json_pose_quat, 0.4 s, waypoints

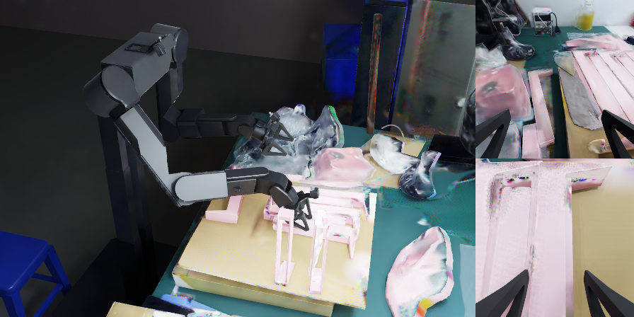R 603 -64 139, 62 4 -78, 6 -100 0, 58. L 448 235 223, 94 2 -35, 1 -100 -1, 99. Camera 854 -1473 1361, -27 78 -56, 94 33 0
{"right": {"position": [0.603, -0.064, 0.139], "rotation": [0.010, -0.943, -0.030, -0.331], "gripper": 0.058}, "left": {"position": [0.448, 0.235, 0.223], "rotation": [0.008, -0.822, -0.003, -0.569], "gripper": 0.099}}

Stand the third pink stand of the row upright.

{"right": {"position": [0.595, -0.065, 0.127], "rotation": [0.011, -0.946, -0.030, -0.323], "gripper": 0.060}}
